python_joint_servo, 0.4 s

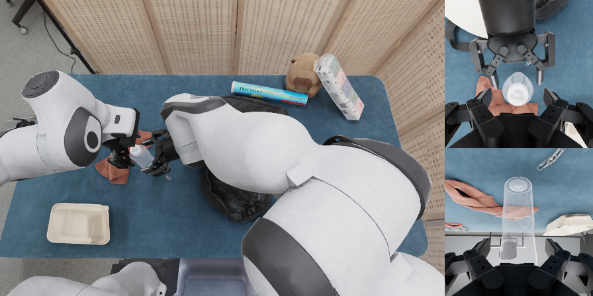R joints 30 27 12 -122 99 137 -9, 388 259 110, -12 86 -50, -99 -14 0, 85. L joints -10 -19 17 -155 -6 136 54, 386 268 181, 1 -16 -99, -100 -4 0, 80. Camera 148 -8 853, 36 2 -93, 6 -100 0
right.servo_j([0.532, 0.468, 0.205, -2.133, 1.724, 2.383, -0.163])
right.gripper.move(0.085)
left.servo_j([-0.169, -0.331, 0.300, -2.714, -0.101, 2.381, 0.935])
left.gripper.move(0.080)

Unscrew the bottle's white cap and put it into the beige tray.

right.servo_j([0.536, 0.476, 0.207, -2.127, 1.735, 2.390, -0.172])
left.servo_j([-0.124, -0.341, 0.169, -2.718, 0.093, 2.382, 0.710])
